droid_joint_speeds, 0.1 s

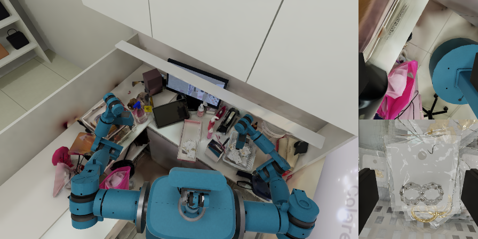R joints 148 -78 34 76 51 -110 -28, 500 -337 68, -5 -9 -99, -97 23 3, 59. L joints -132 -79 114 -114 -42 141 -46, 470 405 230, 4 -3 -100, -2 -100 3, 72. Camera -110 48 1288, 53 2 -85, 8 -100 2

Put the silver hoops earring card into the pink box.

[-0.03, -0.01, 0.00, -0.04, -0.04, 0.03, -0.03, 0.21, 0.00, 0.00, 0.00, 0.00, 0.00, 0.00, 0.00, 0.00]
